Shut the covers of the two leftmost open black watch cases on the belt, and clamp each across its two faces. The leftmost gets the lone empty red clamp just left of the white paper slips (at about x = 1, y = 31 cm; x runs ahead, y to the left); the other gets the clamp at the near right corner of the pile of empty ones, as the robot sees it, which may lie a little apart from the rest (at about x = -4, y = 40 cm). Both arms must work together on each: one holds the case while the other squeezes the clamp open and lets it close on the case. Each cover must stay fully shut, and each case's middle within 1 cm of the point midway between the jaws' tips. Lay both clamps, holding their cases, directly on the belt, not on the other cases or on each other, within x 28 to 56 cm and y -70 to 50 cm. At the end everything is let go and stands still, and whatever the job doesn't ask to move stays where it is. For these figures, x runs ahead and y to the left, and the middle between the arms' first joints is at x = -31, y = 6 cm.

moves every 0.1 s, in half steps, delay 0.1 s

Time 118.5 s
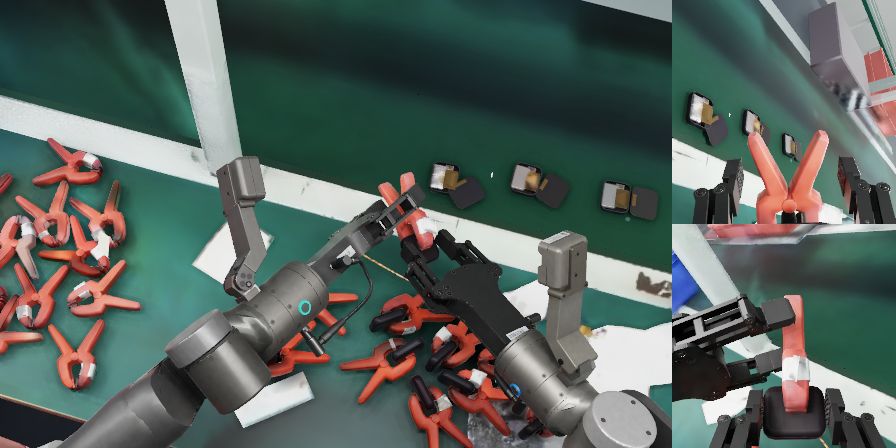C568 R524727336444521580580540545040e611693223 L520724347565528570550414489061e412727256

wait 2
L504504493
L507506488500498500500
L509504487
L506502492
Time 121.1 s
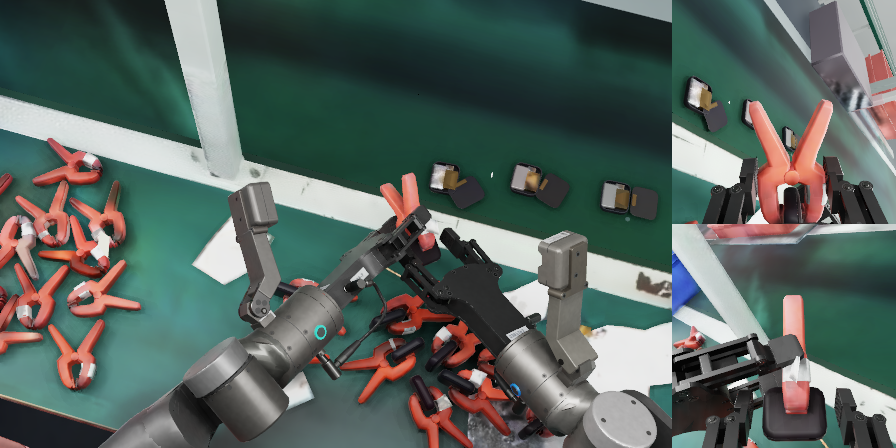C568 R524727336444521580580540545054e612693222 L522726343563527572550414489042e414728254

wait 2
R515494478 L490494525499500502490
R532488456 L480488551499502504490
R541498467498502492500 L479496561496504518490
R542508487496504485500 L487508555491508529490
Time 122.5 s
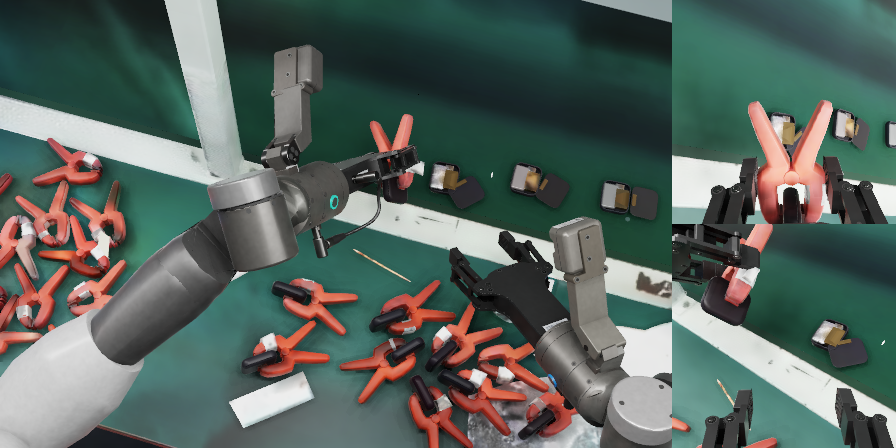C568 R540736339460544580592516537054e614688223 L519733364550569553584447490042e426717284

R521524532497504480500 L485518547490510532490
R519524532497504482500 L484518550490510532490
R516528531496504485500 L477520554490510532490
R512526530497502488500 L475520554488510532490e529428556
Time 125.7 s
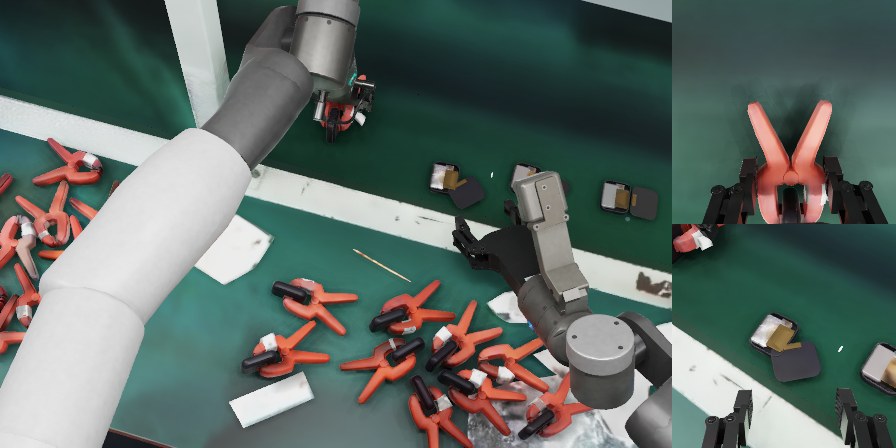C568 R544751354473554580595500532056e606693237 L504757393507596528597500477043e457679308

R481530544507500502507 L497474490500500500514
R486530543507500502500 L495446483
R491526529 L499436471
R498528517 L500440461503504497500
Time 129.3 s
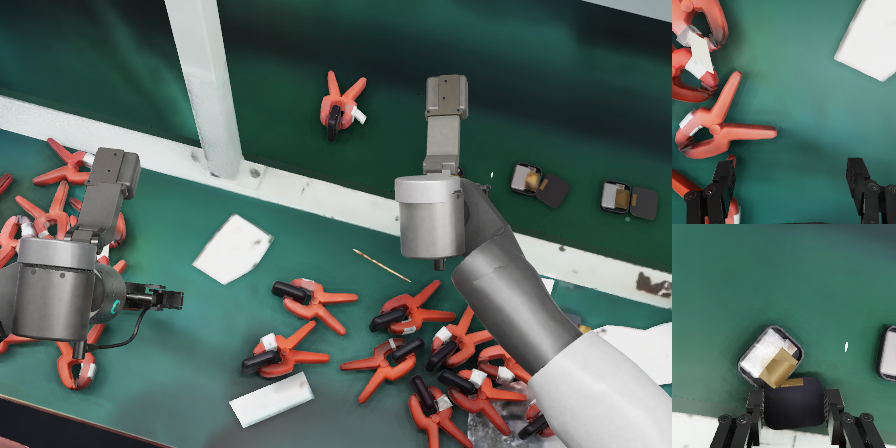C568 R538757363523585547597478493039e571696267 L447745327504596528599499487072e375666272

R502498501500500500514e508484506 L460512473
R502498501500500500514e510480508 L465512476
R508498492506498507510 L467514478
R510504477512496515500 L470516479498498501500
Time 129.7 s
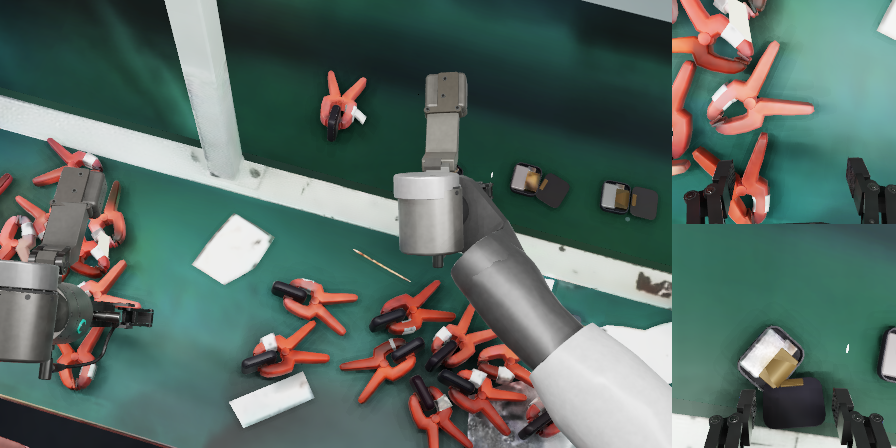C568 R538757363522585548598479493051e572694267 L439747322504596527599500489072e371662264

R506510469513494519500 L475514482
R499508471509492518500 L481512484
R499506480505494513500 L487508489
R500504484506496509500 L491506490
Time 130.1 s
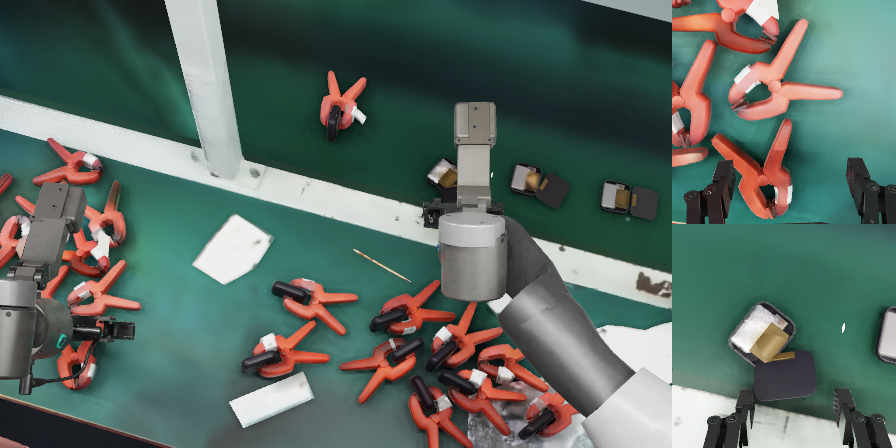C568 R540758359510583555600491496052e584697259 L434750320503596526599500490072e370660259

R500504484506496509500 L494504493
R500504484504498509500 L494504493
R498504486503498510500 L494504493
R497504488504496507500 L494504493
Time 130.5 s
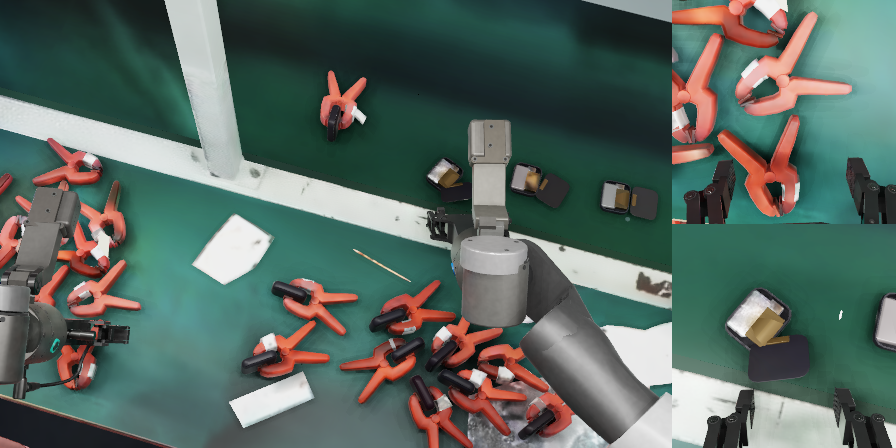C568 R540759356504581559600497497052e588699255 L433750319503596526599500490072e370659257

R500502492 L498502494
R496504493 L497504495
R495502497 L494506493498498501500
R497502497 L494504493
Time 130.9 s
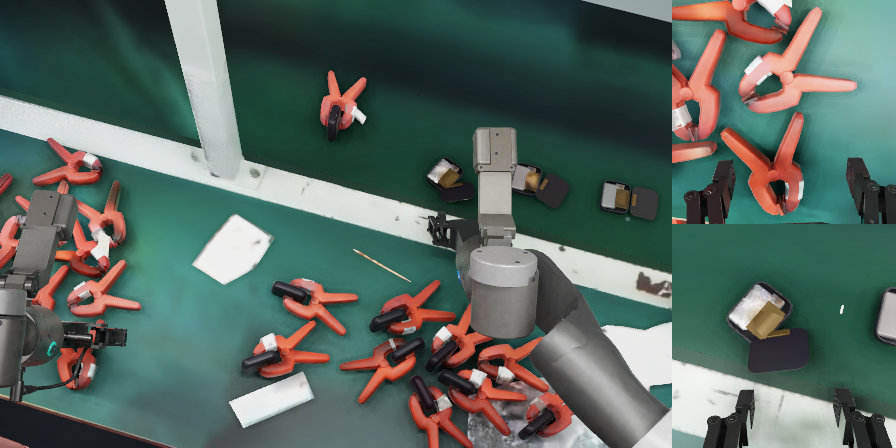C568 R541759355502580561600499498052e590699253 L432751318503596526599500490072e369659257

R497502497 L497502497
R497502497
hold
hold
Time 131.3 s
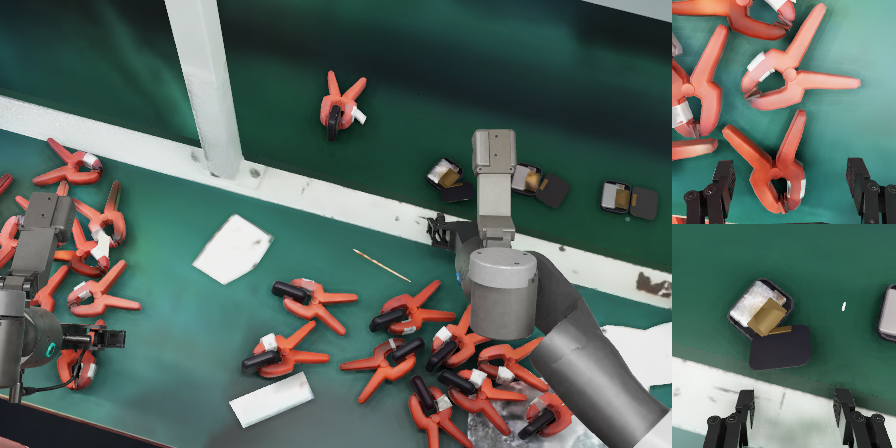C568 R540759355501580560600499499052e590699253 L432751318503597526600500490072e369659256

hold
hold
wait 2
R500502500501500502464 L493508481496484501486
R500504500501500502464 L488518462492468500486
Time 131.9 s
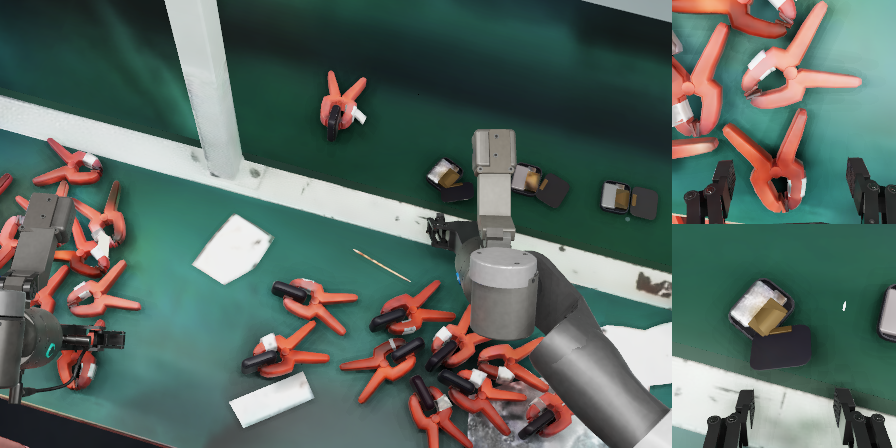C568 R540759355501580560600500499046e591699253 L431752317502597525600500493069e369659257

R498504509500496500477 L492526461492474500491
R496502518500492500494 L492530471494482502500
R498494523504488499500 L500534484498492499500
R496490526508484500500 L502534493
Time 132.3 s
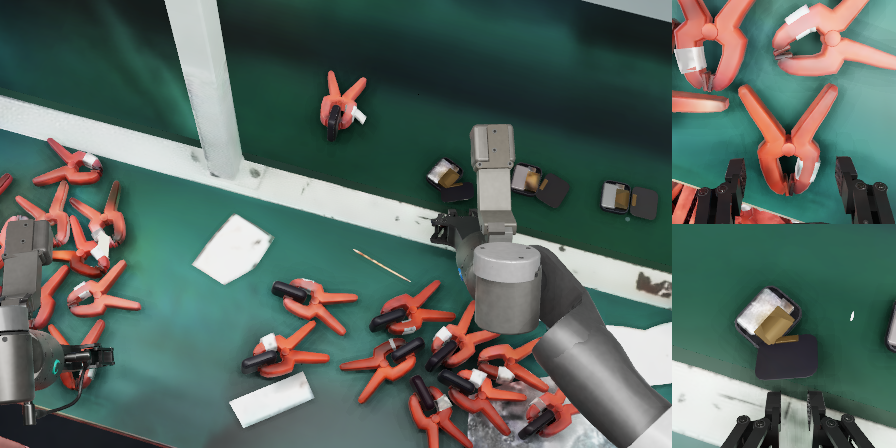C568 R539759357498579561600501503017e591698254 L429757311498598521599500511058e369659257

R498488525513480501500 L499520498
R503488526515478500500 L499506498
R501488527515478502500 L501500502500500500472
R499490529515478502500 L501500502500500500472
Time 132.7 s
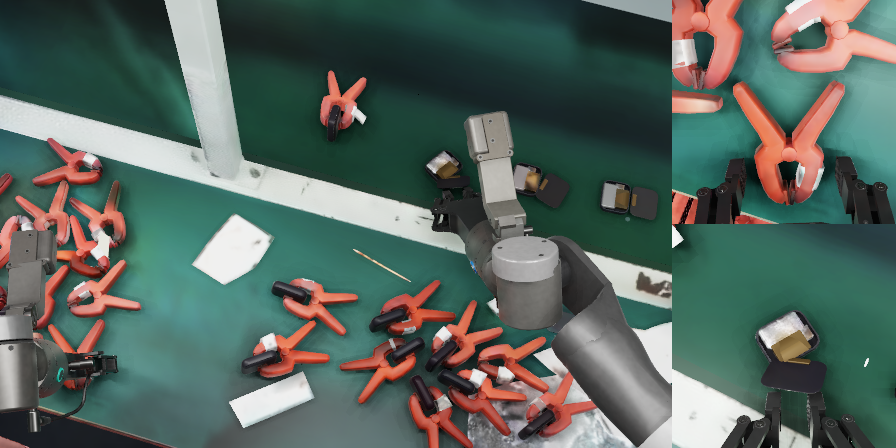C568 R537756362486573567598501519017e593695254 L429760310498598521599500511053e370659258

R502494531513478501500 L504496501500512500483
R500496533511480501500 L508490498500524500490
R499498535511478503500 L508494500502528499490
R494500533512472505500 L511502501502528499490
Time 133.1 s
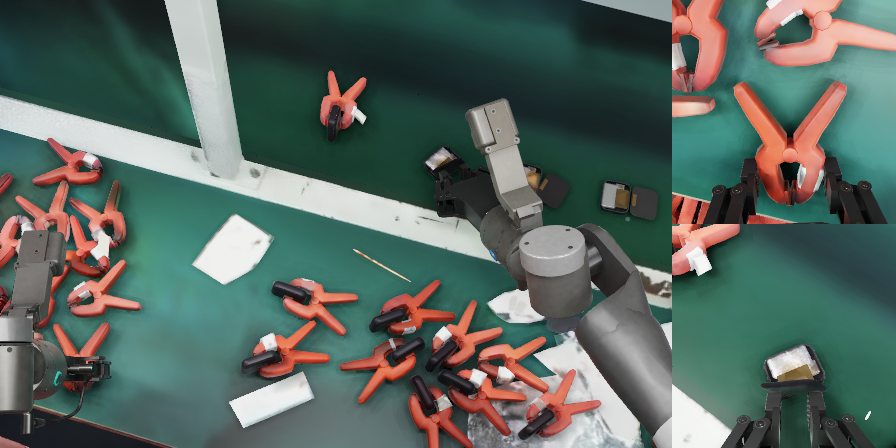C568 R536754369472565571593501536017e594692255 L430760310500598520600500500040e370659258

R499506527509472504500 L506504498500516500490
R502508524509472504500
R501514518509472504500 L500500500500500500514
R505520513507474502500 L500500500500500500512
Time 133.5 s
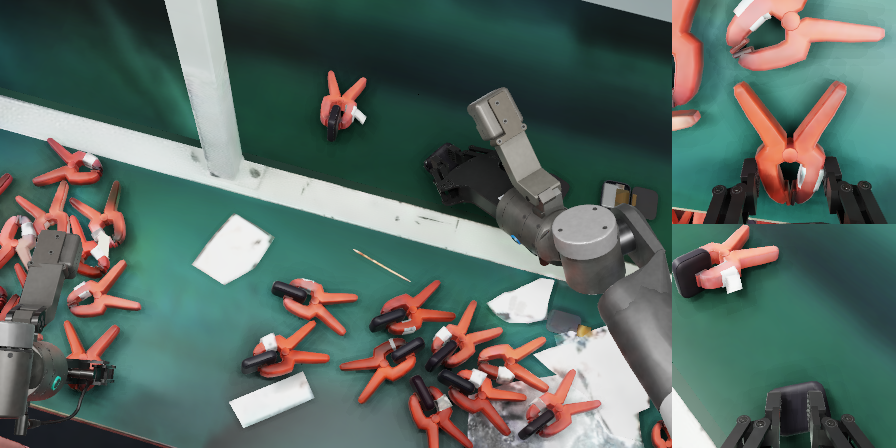C568 R534754374454558567583501556017e592690258 L431760310502598521600500490042e369659257

R508510506504486501540 L502482506500500500508
R511496501502498499540 L501468510
R504494499501500502527 L502470514
R501494498501500502508 L504476515504506499521
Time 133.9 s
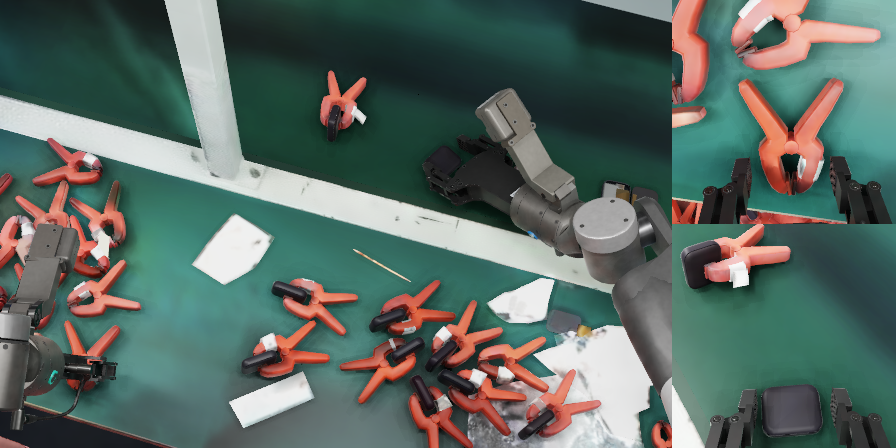C568 R534756375447555564577500563052e589689260 L431757310502598520600500490051e369658256

R501494498 L505478517504510499521
R503494497 L503478520506508498513
R502494499 L502484514504504499500
R502496501 L501488512504504499500
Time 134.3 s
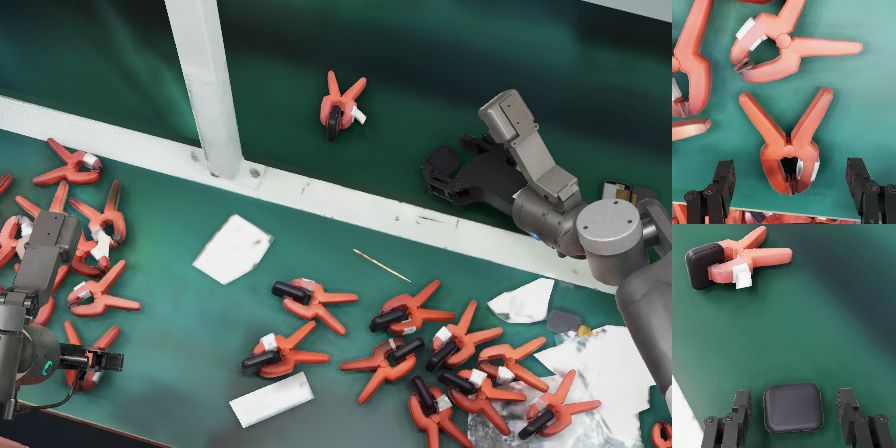C568 R535755374447555564577500564056e590689260 L431753313503598522599500485072e369658255

L502488514504506499500
L502488514504506499500
L502488514504504499500
L501490512504504501500
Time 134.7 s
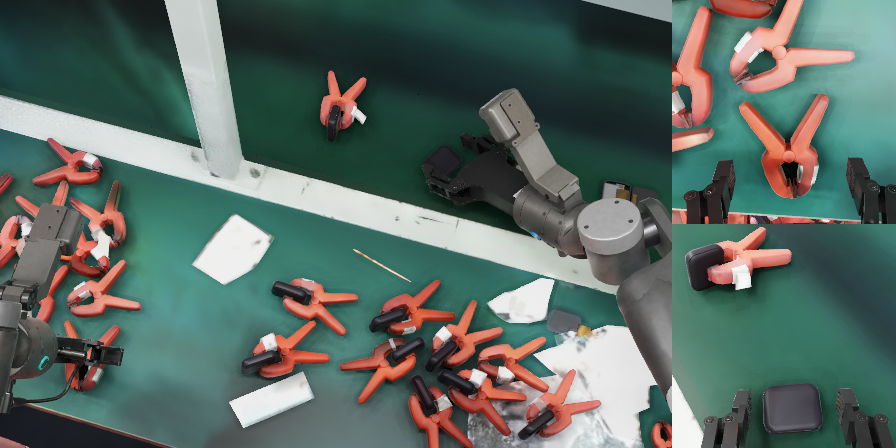C568 R535754374447555564577500564056e590689260 L432752314505597523598500481072e369657254

L501490512504506501500
L503490510504506499500
L502492508
L501496504
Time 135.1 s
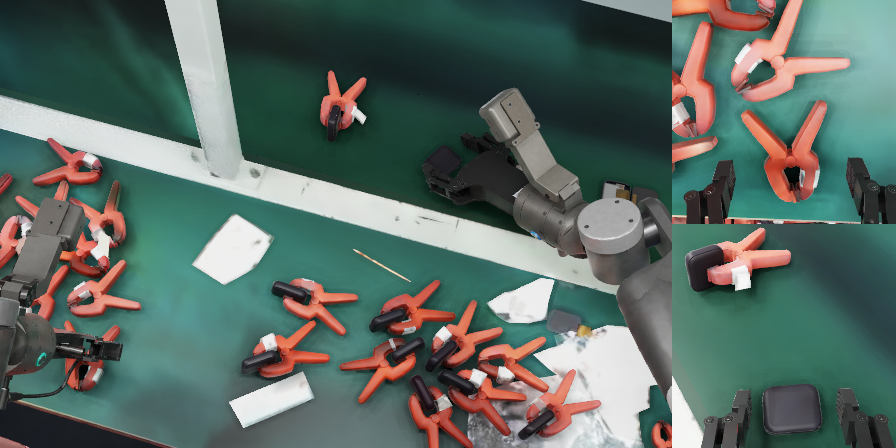C568 R535754374447555564577500564056e590689260 L432751316505597525598500478072e369657254

L501496504
L501496504
L501498504
L502498501
hold
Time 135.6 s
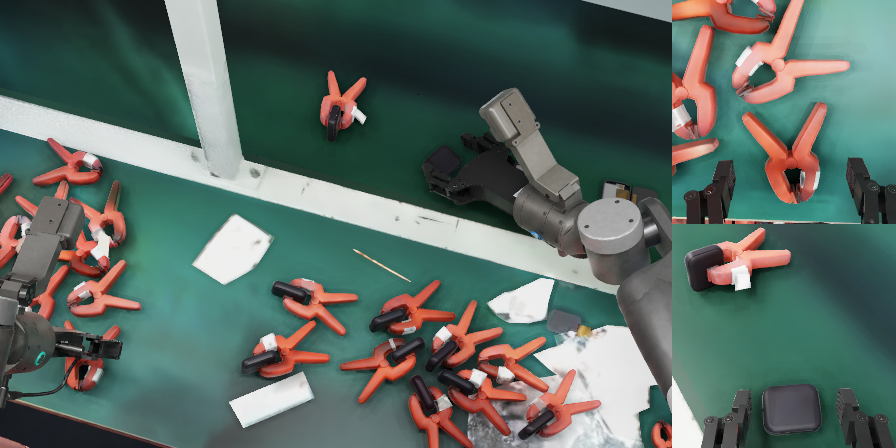C568 R535754374447555564577500564056e590689260 L432750316506597525597500478072e369657254

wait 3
R498510501502496499500 L502520508500486500500
R496518501502492499500 L504538514500474500500
R492526500498490501500 L501544502496484501500
R492526500498492501500 L499536496496494501500
R496516501 L497532497
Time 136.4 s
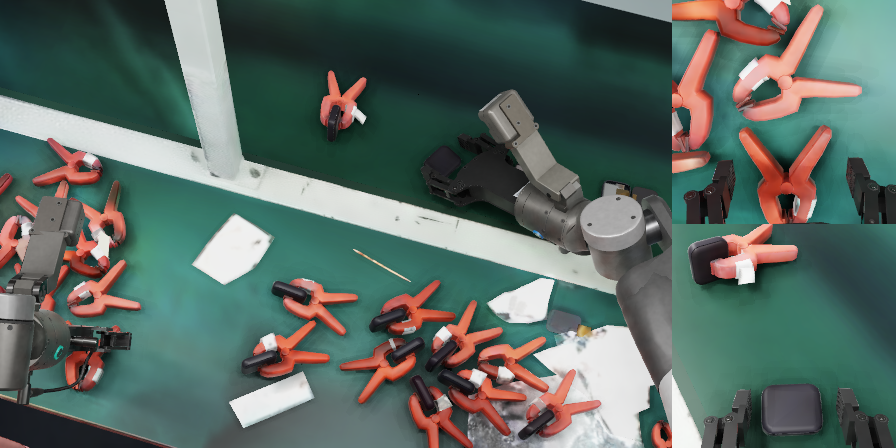C568 R534757375443554562574500567056e587690261 L433756319503596526599500489072e370660259

R498510499 L499532496
R495504497500498500470 L497522497
R495504495500498500470 L497510497
R495504497500498500481 L497504497
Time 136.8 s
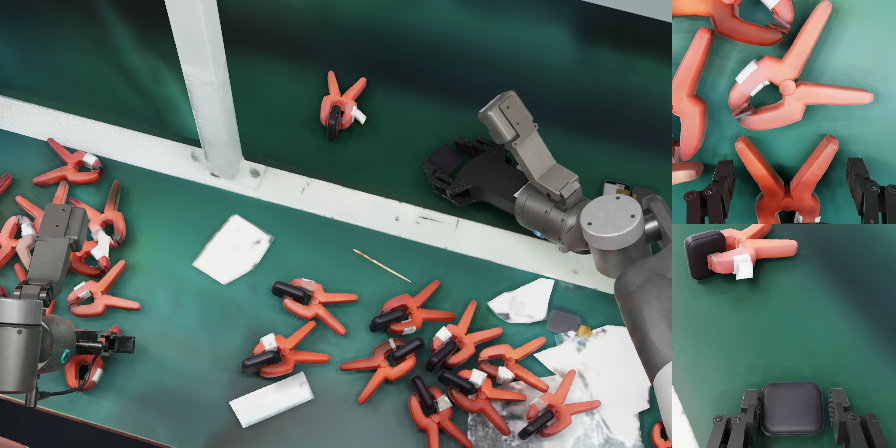C568 R534758375443554562574500568043e586690262 L432760319502597526600500490072e371661261

R495504497500498500486 L499504496
R495504497500498500486 L499504496
R497502497500498500486
R507476486 L500502500500500500460
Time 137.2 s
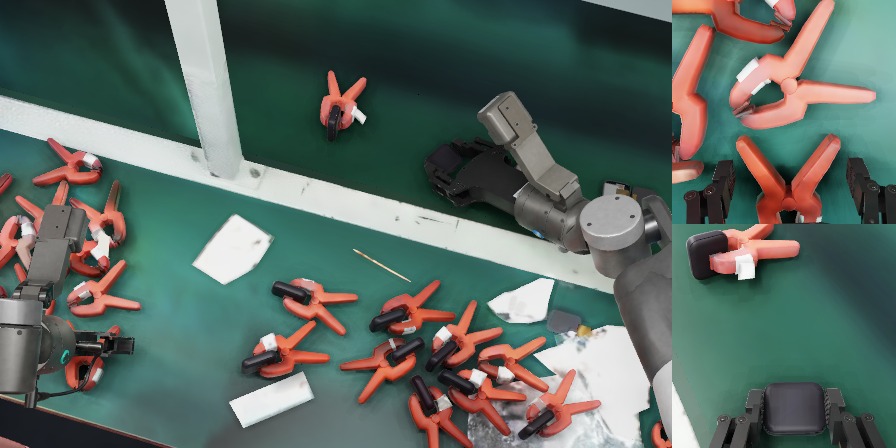C568 R534758375443554561573500568040e587690262 L432760318502597526600500490072e371661261

R518450475 L500502500500500500460
R519450487 L500500500500500500460
R503450479502504508490 L500500500500500500466
R496446462502508514490 L500500500500500500477
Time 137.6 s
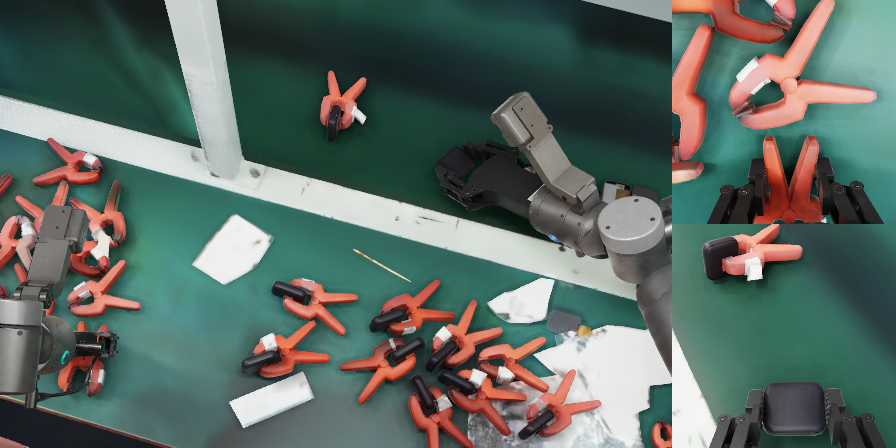C568 R537752371442554561573501568040e594687258 L432761318502597526600500490028e371661261

R497452466504508514490 L500500500500500500485
R485460458503508518490 L500500500500500500485
R478460448502512522490 L500500500500500500485
R482468453501510520490
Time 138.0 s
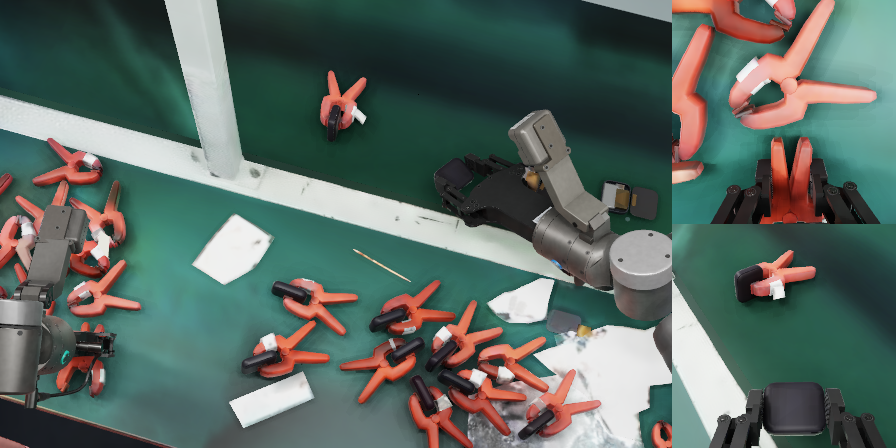C568 R535743362441547566577509563040e602687248 L432761318502597526600500490024e370661261

R477466452503510520490 L503472503500506500490
R479462450504514524490 L506444509501510498490
R480468454501510520490 L506444517504508499490
R480470456501510518490 L526454522506502492490
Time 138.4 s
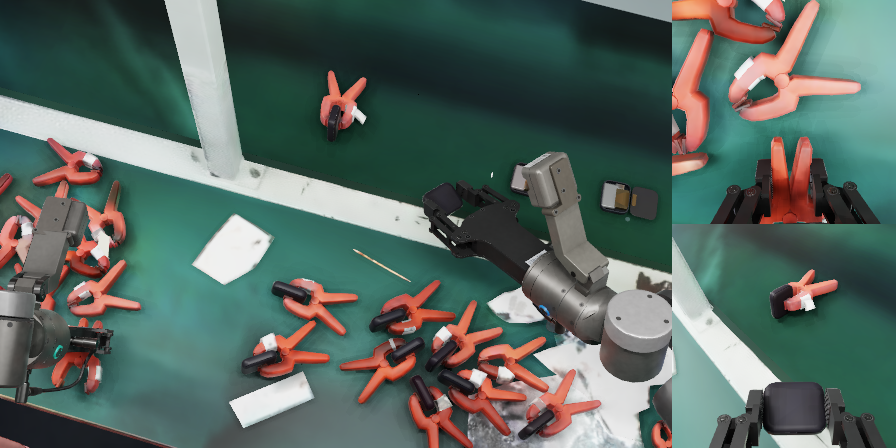C568 R531737352441537571580521556040e608690237 L433755319504597525599500486024e370660259

R480462454504512522490 L548454527508500483490
R480468454503510520490 L548458527508500483490
R482470455501510520490 L551468528508498481490
R482466453502512522490 L561472529508494477490
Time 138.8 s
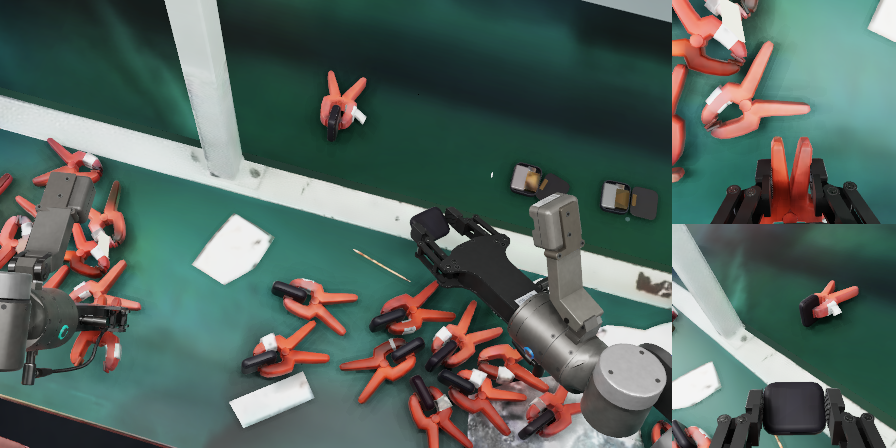C568 R527731343442528576581532550040e611691229 L441747323514595529599490486024e370660259

R482468453501512520490 L560476530509494479490
R489480474501506512490 L561476529509494479490
R498490494 L563476529510494477490
R505494503 L561478527508496477490
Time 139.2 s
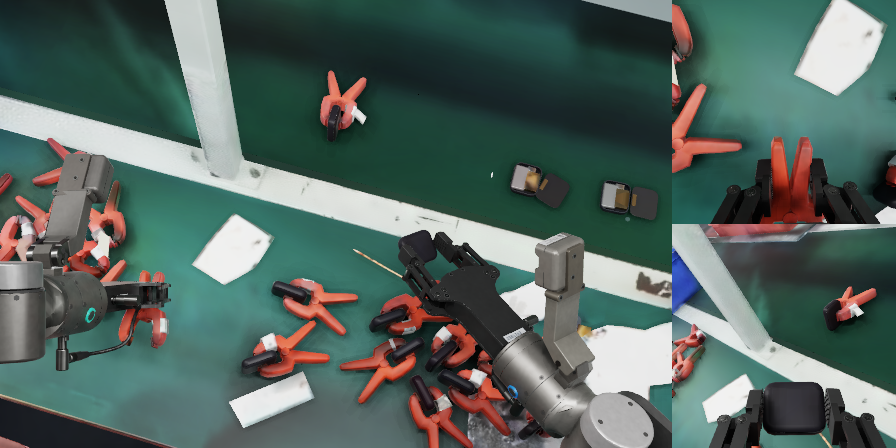C568 R524727335444522580580541545040e612692224 L454742329527589536596475490024e371662263

R505494503 L558480526508494477490
R503494503 L561478529508494477490
R501496502 L558482524507496480490
L558482524507494480490
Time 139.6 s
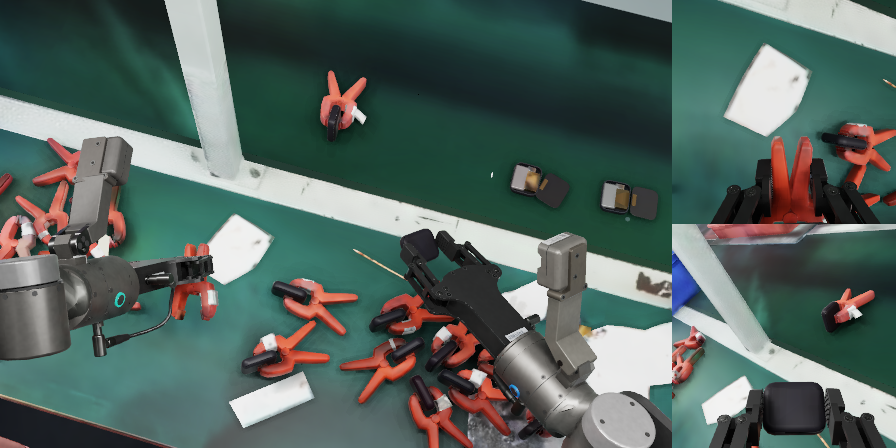C568 R524727336444521580580541545040e612692223 L467737335540581543591460491024e373664267

L560482526508494477490
L560482524507494478490
L557484522507494480490e515534525
L562482525508494477490e519540524
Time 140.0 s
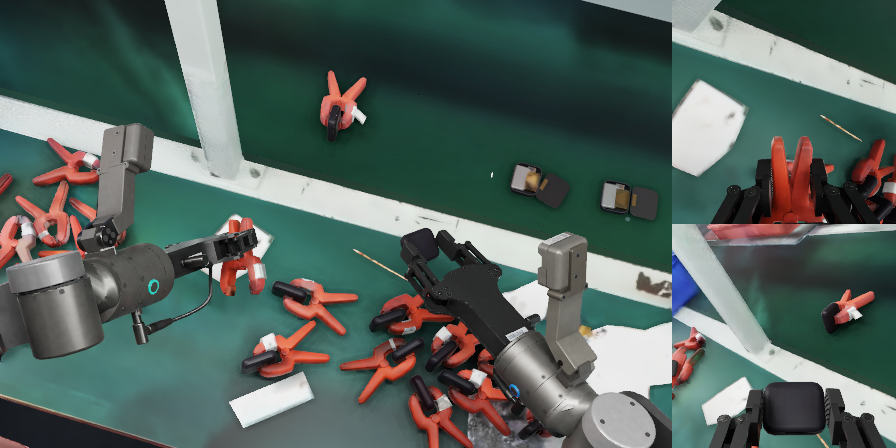C568 R524727336444521580580541545040e612692223 L479733341550571550584446493024e376668273

L559484522507494478490
L560484524507494478490
L563478527508494477490
L558480524507496480490
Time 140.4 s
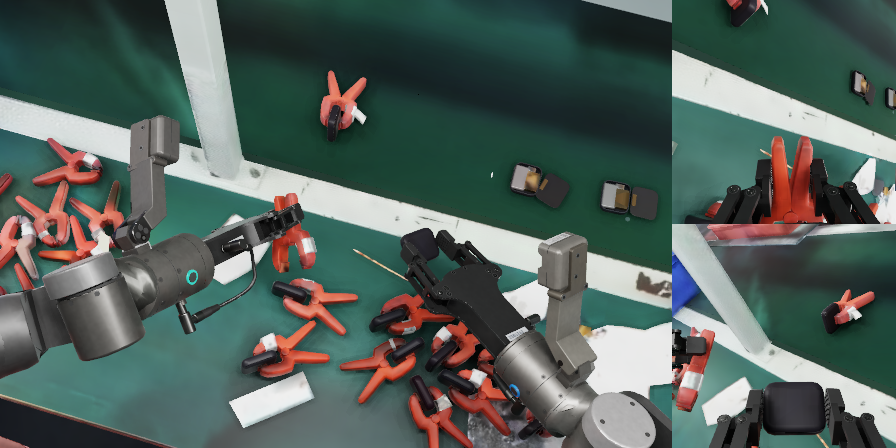C568 R524727336444521580580541545040e612692223 L492729346559558556574433493024e380675278

L560480524507496478490
L561480527508494477490e535552522
L556484523507494480490e534552518
L533492514503496487490
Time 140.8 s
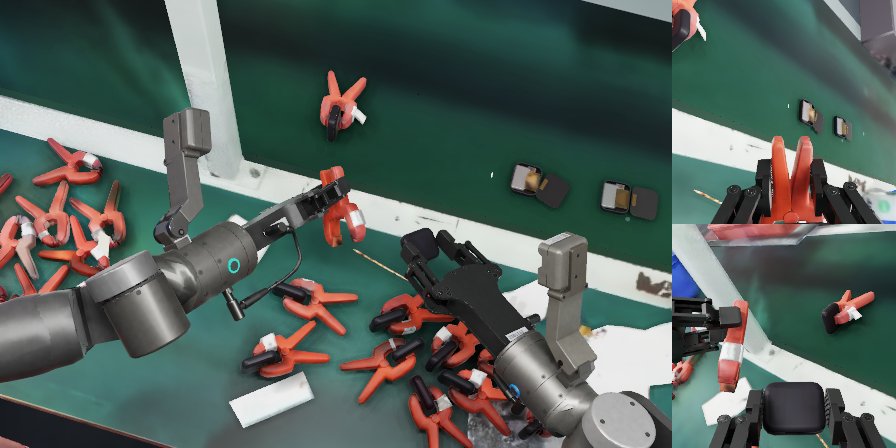C568 R524727336444521580580541545040e612692223 L504725351565545562562422491024e386683284

L526492512502498491490
L529488515503496489490
L528488513503496489490
L521492511504498491490
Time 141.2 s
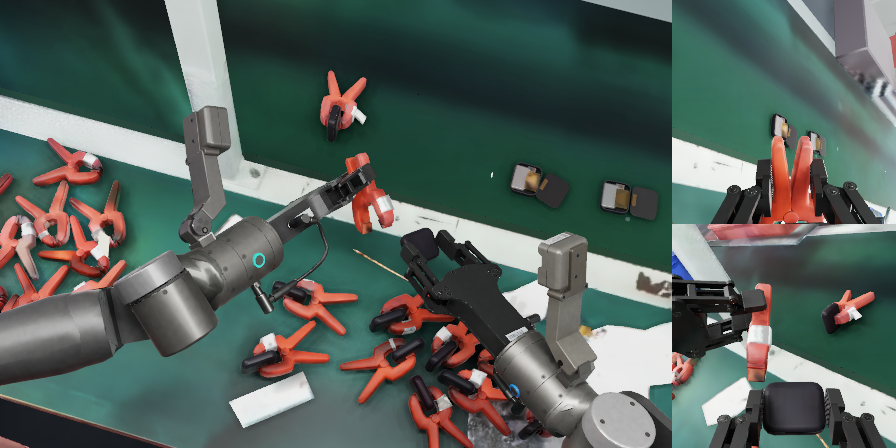C568 R524727336444521580580541545040e612692223 L510723354567538564556418491024e390688286

L517492510504498493490
L514496507
L512496505501500496490
L510496506e508516498
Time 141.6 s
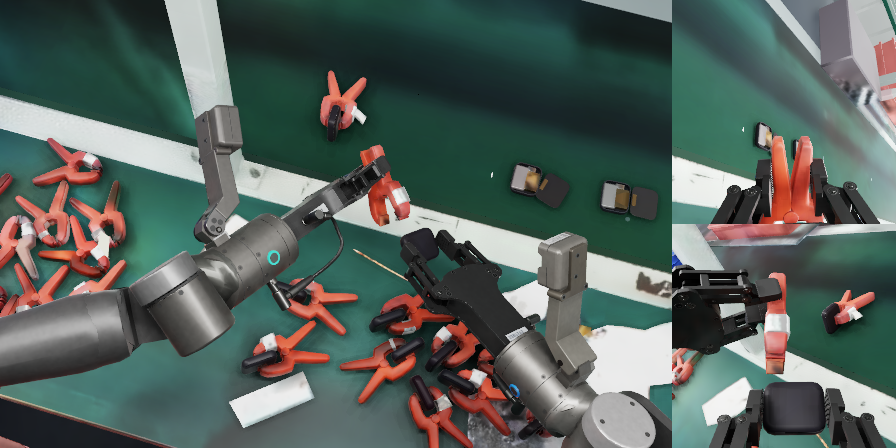C568 R524727336444521580580541545040e612692223 L514722355568534565552415490024e393691287

L508496506501498496490e508516498
L509496504
L509496504501498498490
L505498503
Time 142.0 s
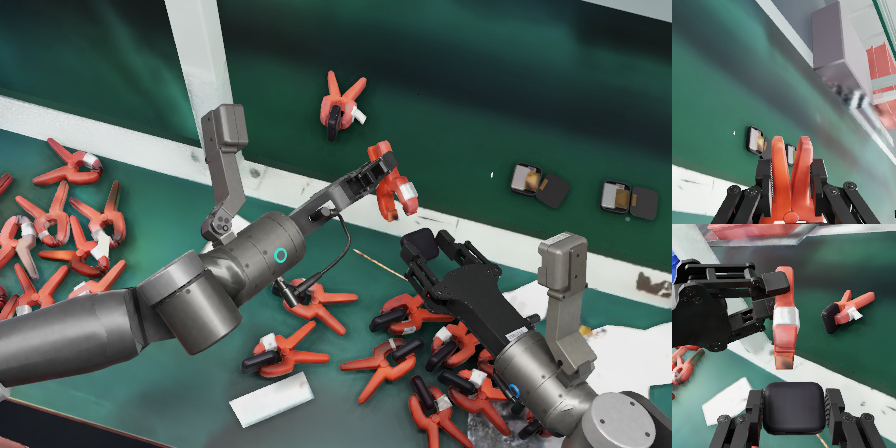C568 R524727336444521580580541545040e612692223 L516721356568531566550414489024e395693287

hold
hold
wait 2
L505508488
L511516472
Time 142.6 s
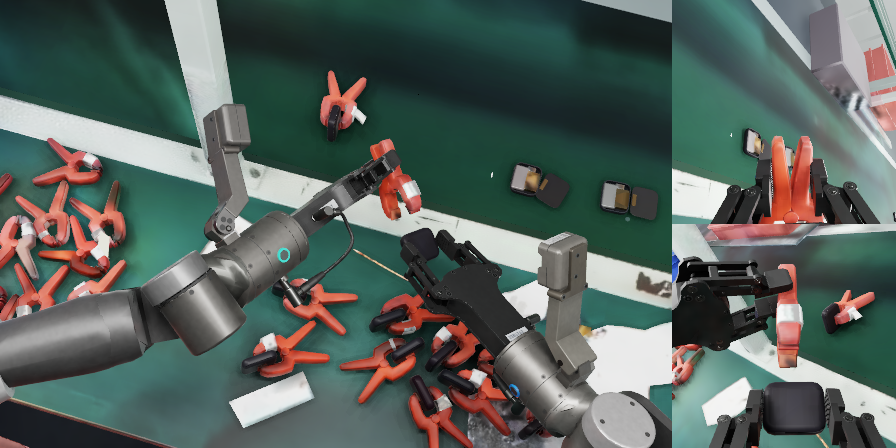C568 R524727336444521580580541545040e612692223 L516721356568531567550414489024e395694287

L516516465
L515512469
L511508472
L511510472
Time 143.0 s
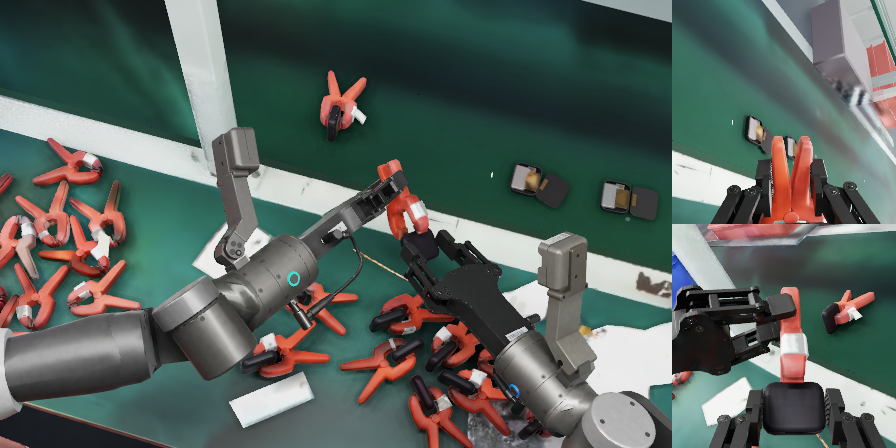C568 R524727336444521580580541545040e612692223 L519723351567531567550414489024e396695287

L508506481
L504502491499502498539
L501498498499500498539
L499500498500500500529
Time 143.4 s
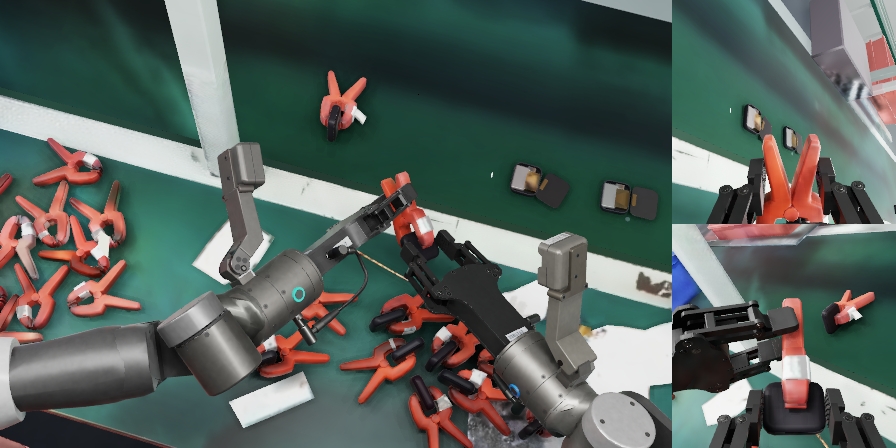C568 R524727336444521580580541545040e612692223 L520725348568531567550414489043e397696287

L501500498500500500509
L501498498
hold
hold
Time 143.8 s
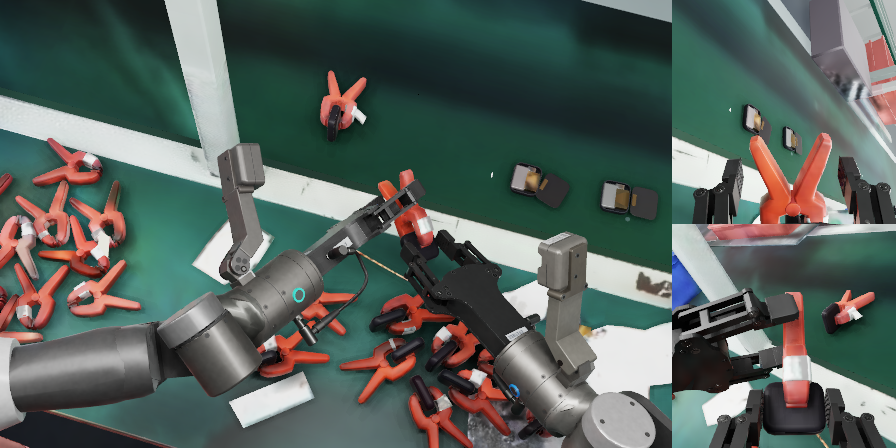C568 R524727336444521580580541545040e612692223 L520724348568530567549414489062e397697287

hold
L505504495502496499500
L508506490504494499500
L510508483502496499500
L505506488
L506504490500498500500
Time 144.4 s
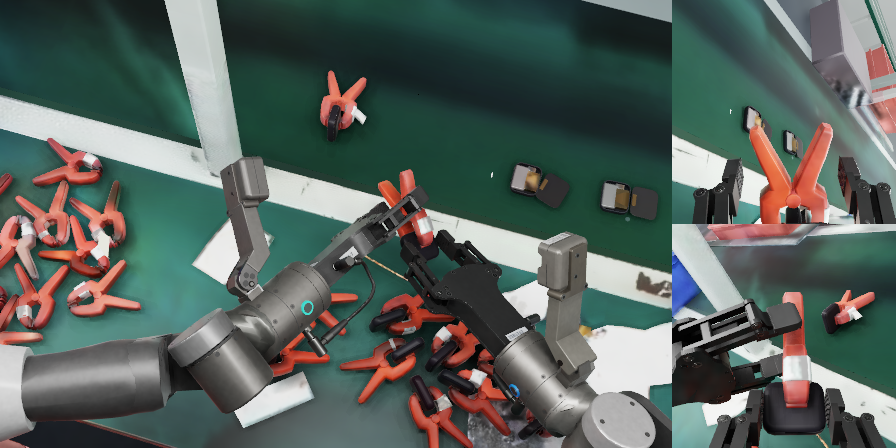C568 R524727336444521580580541545040e612692223 L521725346566529570550414489062e399699287

L504504493502496499500
L508504490
L508506490502498499500
L506504490504496499500e511518493
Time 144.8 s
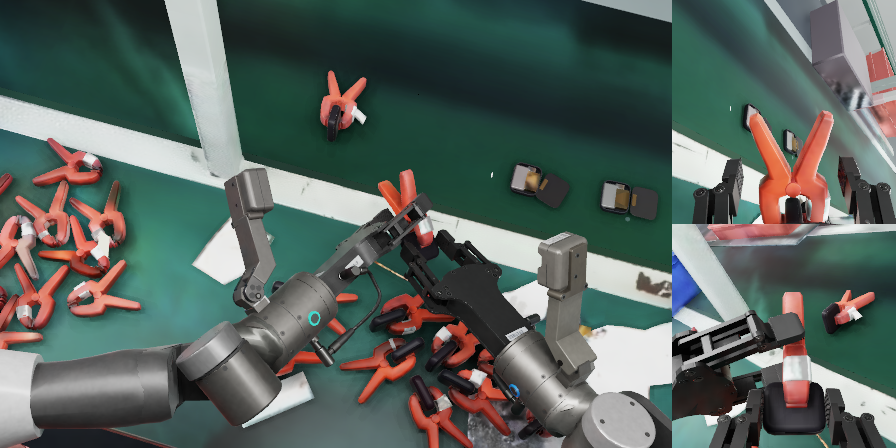C568 R524727336444521580580541545040e612692223 L522726345564528572550414489062e400700287

L504504493500498500460e507514494
L501504498498498501460
L501498502500500500472
L501498502500500500479
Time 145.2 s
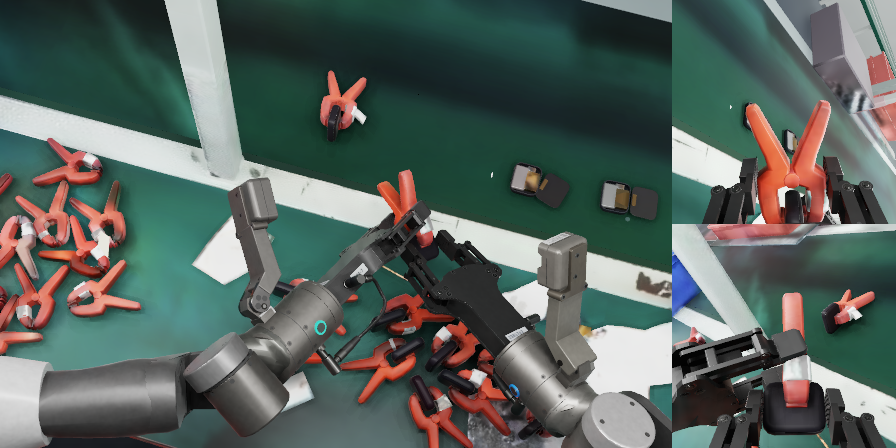C568 R524727336444521580580541545040e612692223 L522726344563528573550414489042e401702286

L500498500502500499479
L500500500502500499479
hold
hold
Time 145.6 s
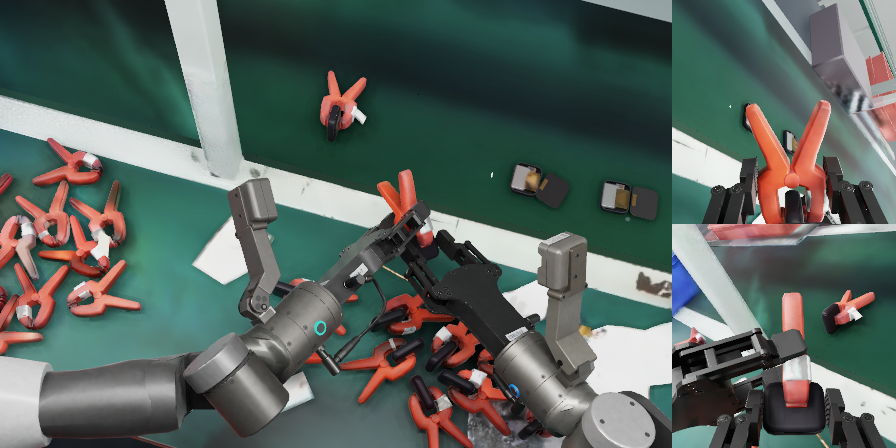C568 R524727336444521580580541545040e612692223 L522726344563527573550414489042e401702286

hold
hold
R500500500500500500515
R500500500500500500515
R500500500500500500511
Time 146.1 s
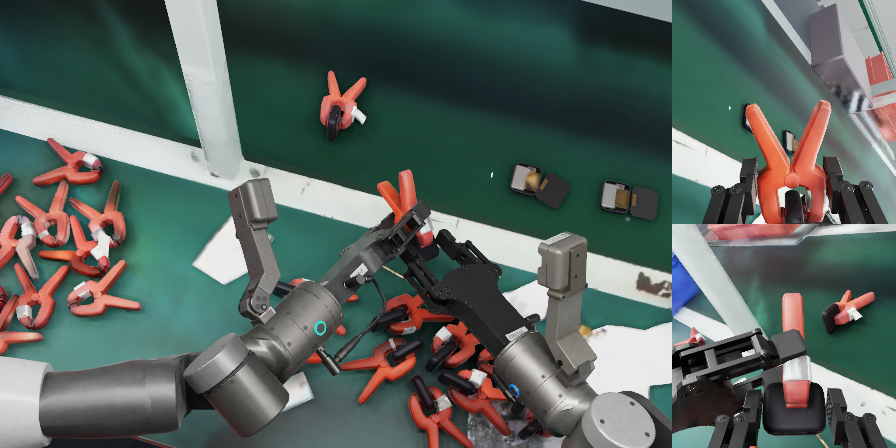C568 R524727336444521580580541545047e612692223 L522727344563527573550414489042e401702286

hold
hold
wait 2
R517494477 L491492527499502502490
R533488454 L483486552497502505490
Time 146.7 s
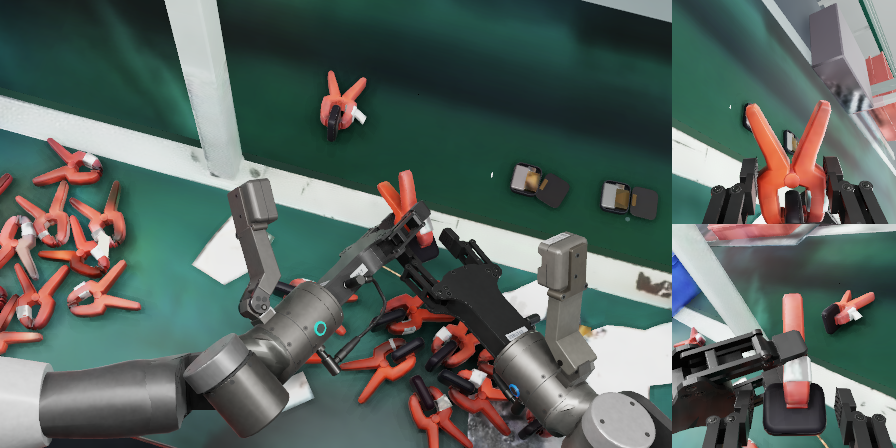C568 R525726335444521580580540545053e612691222 L522727344564528572550414489042e401702287

R547490449 L483486562500506516490
R547492451 L495500551499512527490
R553494457 L498504546496512532490
R556496463 L500504541496512532490
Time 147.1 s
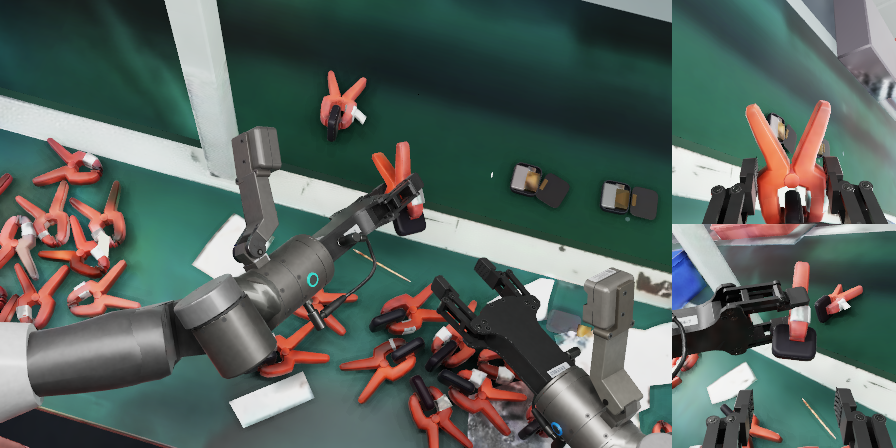C568 R534724325444521580579540545053e617684211 L520728353563540566562422488042e401696290

R561498465 L504502538497514530490e524484527
R561498465 L503508536496514532490e527486526
R536500480 L502508539495514530490
R511502495 L504506540497514530490
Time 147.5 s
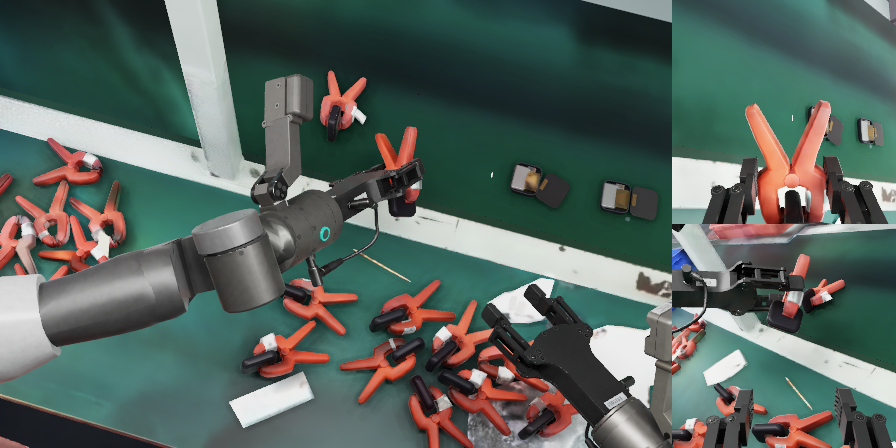C568 R545723319444521580580540545053e619677202 L521732360559557557577438483042e406692296

L502510541496512532490
L506512540496514532490
L507510542495514530490
L505514542495514530490
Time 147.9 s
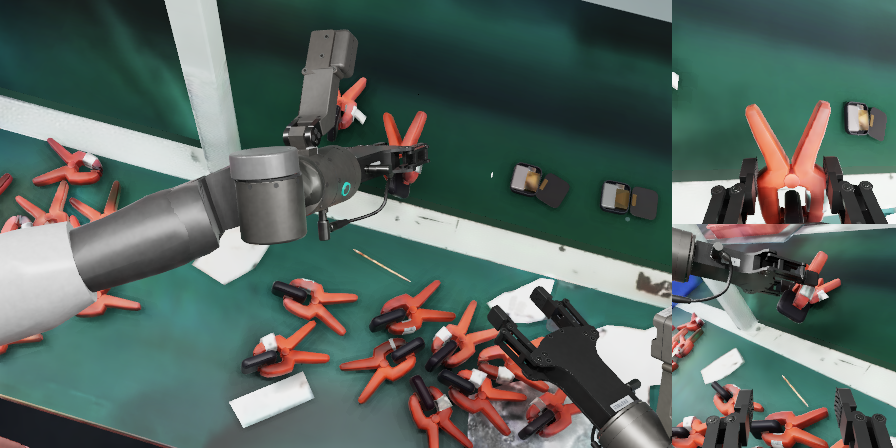C568 R546723318444521580580540545053e619676201 L522735367549572549587457476042e415687303

L508514546496514532490
L508516546496512532490
L510516547496512532490e586480521
L510520547494514533490e597478516
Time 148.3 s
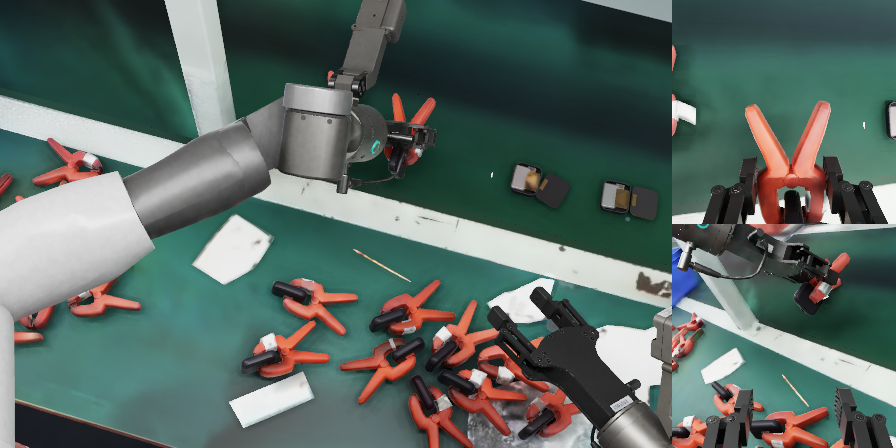C568 R546723318444521580580540545053e619676201 L523740375536584541592477467042e430682309

L513526548495514530490
L511528549497512530490
L504518530497506519490
L503516520499502511490
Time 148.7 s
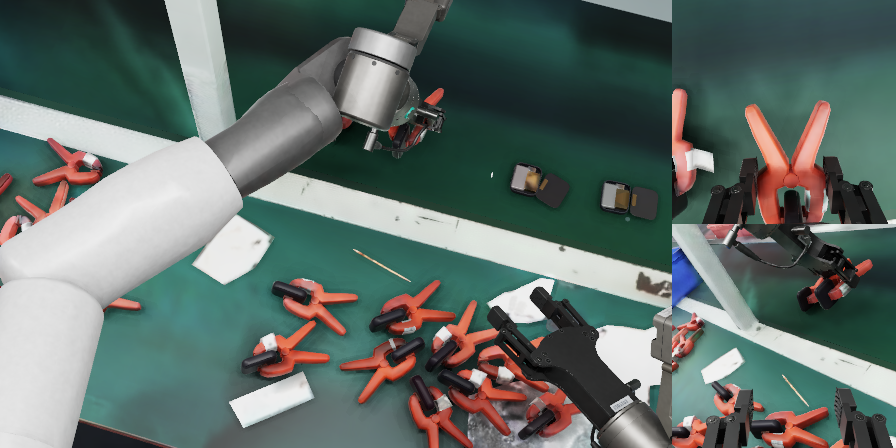C568 R546723318444521580580540545053e619676201 L526746383521591535591495458042e450678310

L499524519500502508490
L501526512500502506490
L498512509
L499510504
